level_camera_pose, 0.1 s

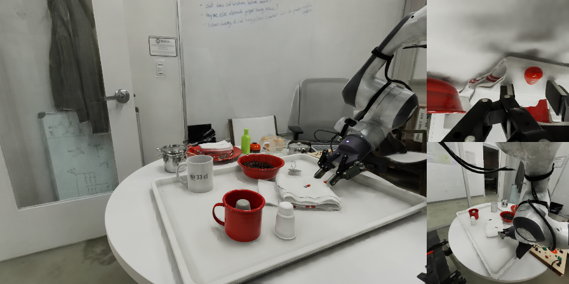R 326 283 607, -74 61 -28, 35 0 -93, 39. Camera 327, -1 26 97, 100 2 0
R582571402426561472535500407039

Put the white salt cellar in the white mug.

R582571401426561472535500406038
